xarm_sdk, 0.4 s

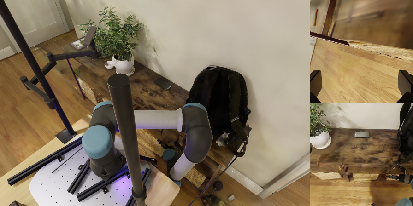R 427 -15 83, 27 86 -44, 22 -50 -84, 85. Camera -146 -414 1378, 50 41 -76, 63 -78 0
arm.set_servo_cartesian([426.5, -15.0, 83.5, -117.5, -19.0, -7.7])
arm.set_gripper_position(846)

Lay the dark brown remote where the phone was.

arm.set_servo_cartesian([434.0, -32.2, 78.7, -121.2, -24.1, -6.9])
arm.set_gripper_position(845)
